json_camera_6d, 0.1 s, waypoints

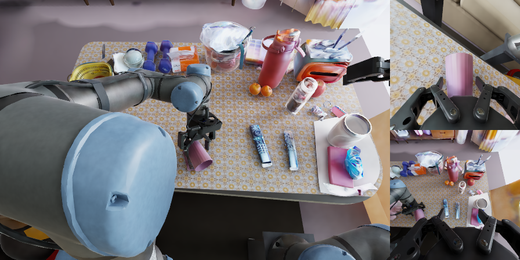R 361 -103 425, 4 0 100, 100 3 -4, 88. L 7 86 766, -1 88 48, -86 24 -45, 84. Camera 757, -3 -44 -90
{"right": {"position": [0.361, -0.103, 0.425], "rotation": [0.028, -1.000, -0.002, 0.999, 0.028, -0.038], "gripper": 0.088}, "left": {"position": [0.007, 0.086, 0.766], "rotation": [0.506, 0.421, -0.753, -0.863, 0.236, -0.447], "gripper": 0.084}}

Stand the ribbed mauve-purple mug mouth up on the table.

{"right": {"position": [0.361, -0.103, 0.425], "rotation": [0.028, -1.000, -0.002, 0.999, 0.028, -0.038], "gripper": 0.088}, "left": {"position": [0.007, 0.088, 0.766], "rotation": [0.506, 0.414, -0.757, -0.863, 0.233, -0.449], "gripper": 0.088}}
